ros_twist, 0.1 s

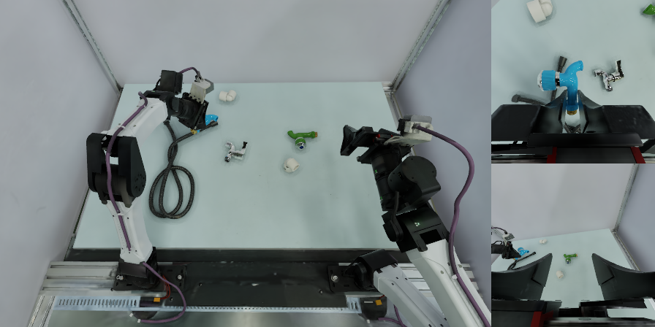R 285 -260 320, 100 2 5, 3 -98 -18, 87. L 488 187 103, 47 -45 -76, -64 -77 6, 22. Camera -124 11 853, 51 2 -86, 1 -100 -2

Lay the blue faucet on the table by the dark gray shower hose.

right_twist: {linear: {x: 0.000, y: 0.000, z: 0.000}, angular: {x: 0.00, y: 0.00, z: 0.00}}
right_gripper: {position: 0.087}
left_twist: {linear: {x: 0.101, y: 0.094, z: -0.031}, angular: {x: 0.01, y: -0.01, z: 0.62}}
left_gripper: {position: 0.000}
